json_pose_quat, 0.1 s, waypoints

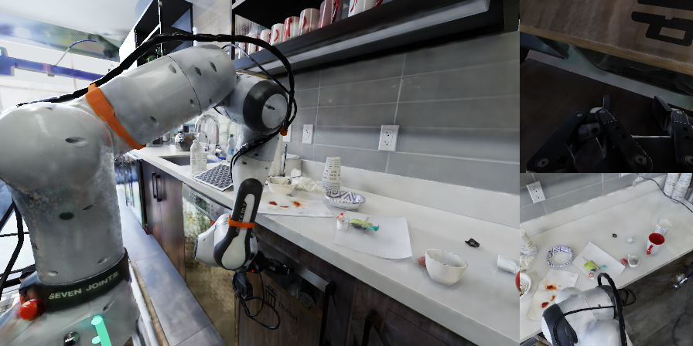R 541 23 -214, 85 -37 -39, 24 91 -33, 54. Camera 17 -424 289, 63 75 -21, 77 -64 3
{"arm": {"position": [0.541, 0.023, -0.214], "rotation": [0.512, 0.019, 0.833, -0.209], "gripper": 0.054}}

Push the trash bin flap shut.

{"arm": {"position": [0.504, 0.010, -0.201], "rotation": [0.497, 0.031, 0.844, -0.199]}}
